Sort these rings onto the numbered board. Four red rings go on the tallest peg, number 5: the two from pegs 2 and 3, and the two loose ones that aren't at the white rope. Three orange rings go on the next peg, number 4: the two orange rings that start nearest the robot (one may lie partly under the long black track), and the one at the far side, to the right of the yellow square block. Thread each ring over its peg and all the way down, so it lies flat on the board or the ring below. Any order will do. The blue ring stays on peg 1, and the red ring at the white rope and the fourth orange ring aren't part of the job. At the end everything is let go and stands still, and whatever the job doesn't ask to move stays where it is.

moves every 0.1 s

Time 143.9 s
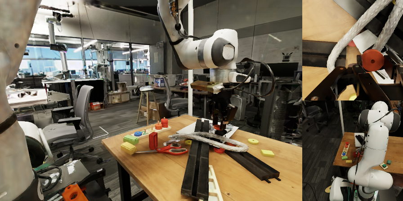C512 R565560391498600500470500595036e484436327

R470496527501495498490
R478496522501496498490
R477496524501496498490
R476496525501495498490
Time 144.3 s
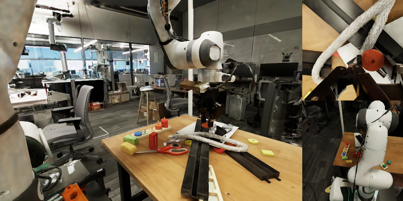C512 R556560397498600499465500594036e481434328

R471497529501494498490
R479497524501495498490
R477496525502495498490
R476496526502495498490
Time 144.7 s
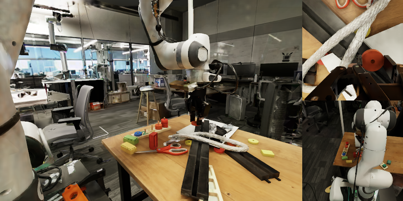C512 R546560403498600499460500592036e478433330

R472496529502495498490
R479496524501496498490
R477495526501496498490
R476495527502495498490
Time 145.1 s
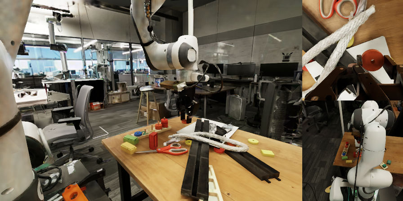C512 R537560410498600499456500590036e475432331

R471496531502495498490
R479496525502496498490
R478496526502496498490
R476496528502495498490
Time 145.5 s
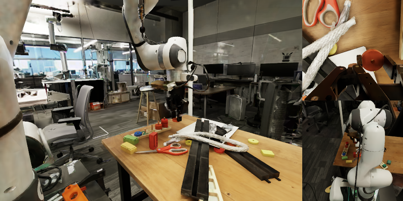C512 R527560416498600499452500588036e472432333

R472496532502494498490
R479496527502496499490
R477496528502496499490
R478496527502496499490
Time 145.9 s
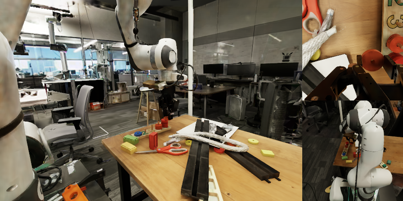C512 R518560422498600499448500585036e470431335

R478497528501496499490
R485497524501497499490
R488500522501497499490
R492502520501497499490
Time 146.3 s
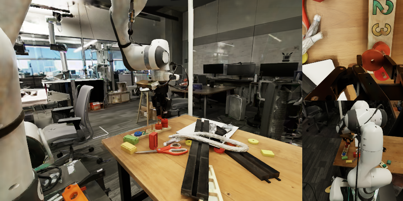C512 R511560426499600499445500583036e468431336

R493504520501497499490
R494506520
R496506519
R500508517
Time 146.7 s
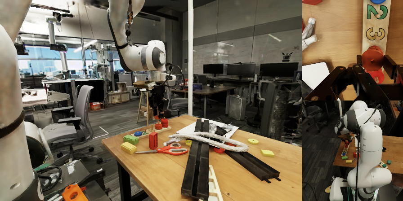C512 R507561428499600498443501582036e467432337

R502509517
R504511517
R504510517
R505509517
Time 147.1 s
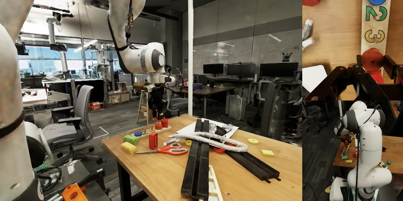C512 R507563428499600498443501582036e467433338

R505507516
R506506516
R506505516
R506504516
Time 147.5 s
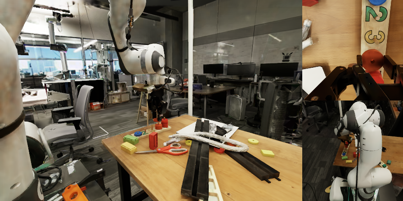C512 R506565428499600498443501582036e468433339

R506503516
R506503516
R506502514
R505502512
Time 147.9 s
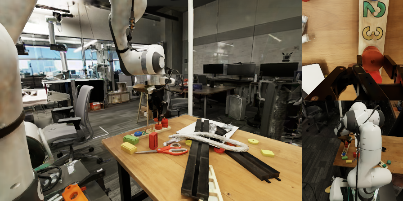C512 R507565431500600499443500582036e469434340

R503501508
R501500504
hold
R500499498
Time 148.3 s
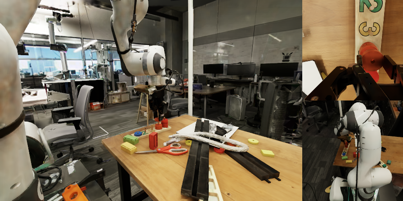C512 R508566433500600500443500582036e469435341

R500499497
R500499497
R500499497
R500499497
R500499497
R500499497
R499499497
R499499497
R498499497
R498499497
R498499497
R499499497
R499499497
R500499498
R500498498
R500498499
R500498499
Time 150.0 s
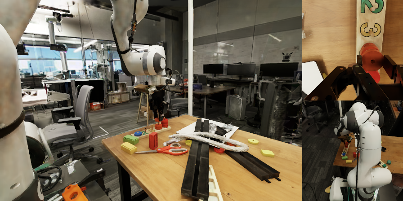C512 R508565432499600500443500582036e470435341

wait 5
R500501502
R500502502
R500503503
R501503503
R501503503
R501503503
R501503503
R501503503
R501503503
R501503503
R501503503
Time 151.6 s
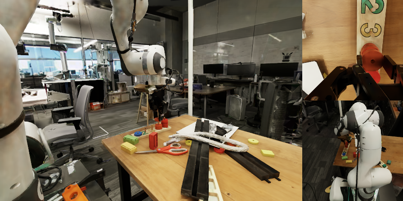C512 R508565432499600500443500582036e469435340

R501503504
R501502504
R501501504
R501500504
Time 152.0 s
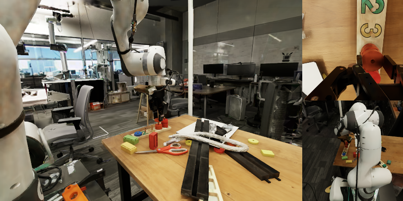C512 R508566432499600500443500582036e470435341

R501500503
R500500502
hold
hold
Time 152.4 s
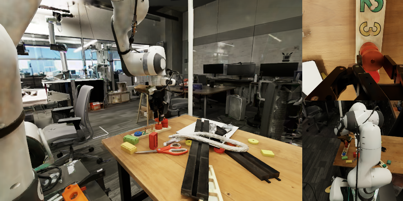C512 R508566433499600500443500582036e470436341

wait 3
R501501500
R501502500
R501503500
R501504500
R501506501
R501508501
R501511501
R501513501
R501516500
R500500500
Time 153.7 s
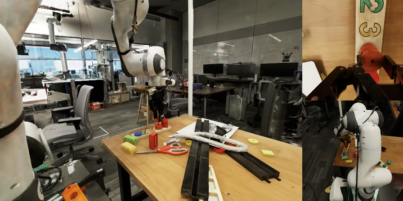C512 R508566433500600500443500582036e470436341

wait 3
R500498499
R500496498
R500496498
R500497498
R500497498
R500497498
R500497498
R500497498
R499497498
R499497498
R498498498
R498499498
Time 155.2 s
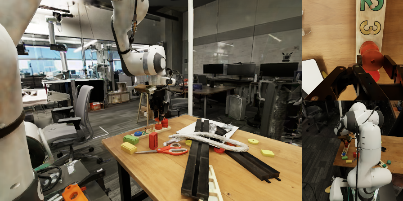C512 R509565433500600500443500582036e470435341

R497500497
R497501497
R498501498
hold
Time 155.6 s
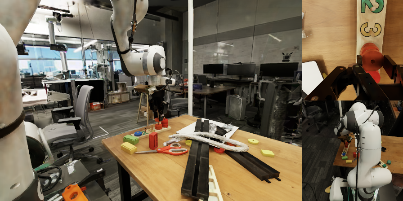C512 R508566432500600500443500582036e470435341

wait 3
R501501501
R501502502
R501502503
R501503503
R501503503
R501503503
R501503503
R501503503
R501503503
R501503503
R501503503
R501502503
R501502502
R502501502
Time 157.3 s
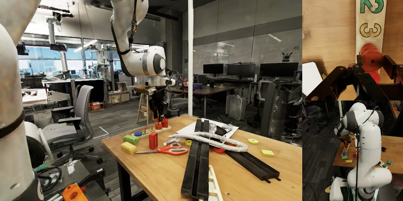C512 R508566432499600500443500582036e470435341

R502500502
R502499502
R502499502
hold
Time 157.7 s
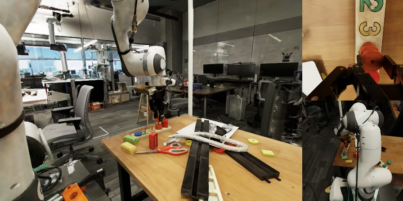C512 R508566433499600500443499582036e470436341

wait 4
R499500499
R500501499
R500502499
R500503499
R500504499
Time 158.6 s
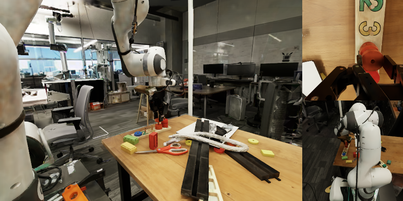C512 R508567433499600500443500582036e470436342

R500505500
R501507500
R501509500
R501509501
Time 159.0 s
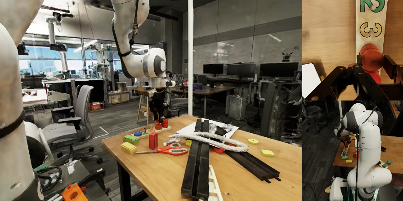C512 R508569433499600499443500582036e470437342

R501510501
R501510501
R501509502
R501507502
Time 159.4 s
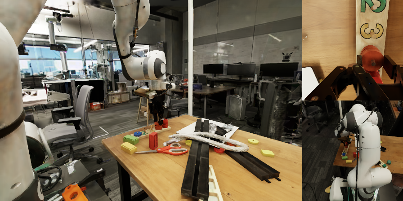C512 R508571432498600499443500582036e471438343

R502504502
R502502502
R502501502
R502501502
R502501502
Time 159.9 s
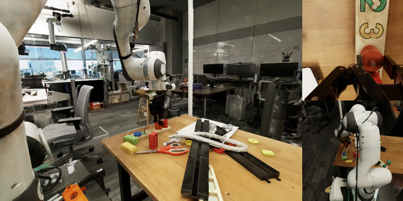C512 R508572433498600499443500582036e471438344

R502501501
hold
hold
hold
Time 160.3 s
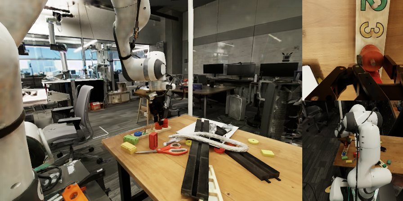C512 R508572433499600500443500582036e471438344

R500501498
R499501498
R499501498
R499501498
R499501498
R499501498
R499501498
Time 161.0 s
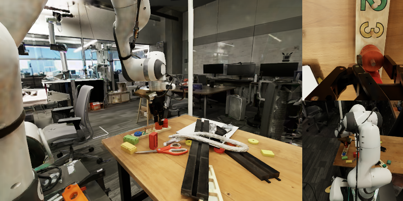C512 R508572433500600500443500582036e471438344

R499501498
R499500498500500500520
R499500498500500500520
R499500498500500500520
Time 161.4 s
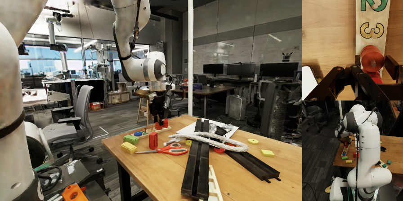C512 R508572433500600500443500582046e471438344

R499499499500500500514
R500490500500500500506
R501481501
R501467501
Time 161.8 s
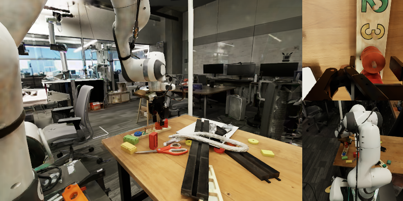C512 R508572433500600500443500582056e471438343

R500454501
R498448498
R496447497
R495455497499500503500
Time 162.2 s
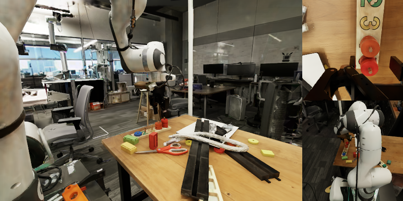C512 R510560434503600501443501582056e468433339

R494463497499500504500
R493475497499500504500
R493485497499499504500
R493490498499499505500
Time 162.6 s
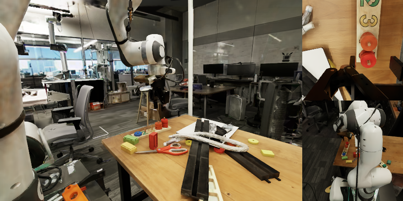C512 R510554433503600501444501583056e466431337

R493493498499499505500
R493493498499499505500
R493493498499499505500
R495492499499498504500
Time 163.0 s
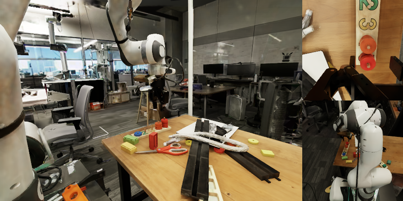C512 R509553433501600500444500583056e466431336

R497493501
R499495501
hold
hold
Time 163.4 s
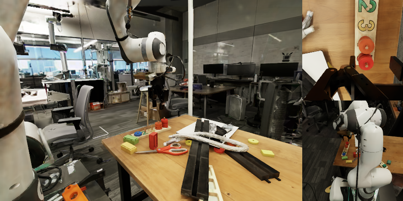C512 R508551433499600500443499582056e466430336

R501502500
R501502500
R501502501
R500502501
R500502501
R500502501
R500502501
R500502501
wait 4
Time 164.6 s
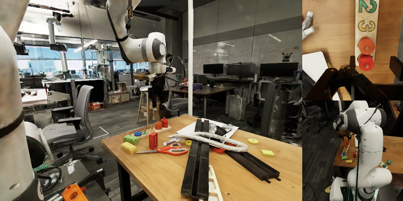C512 R508552433499600500443499582056e466430336

hold
hold
hold
hold
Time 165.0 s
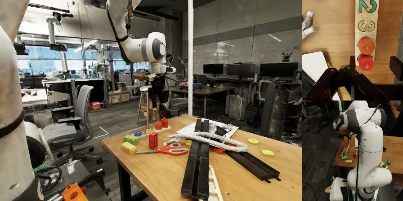C512 R508552433499600500443499582056e466430336

hold
hold
hold
hold
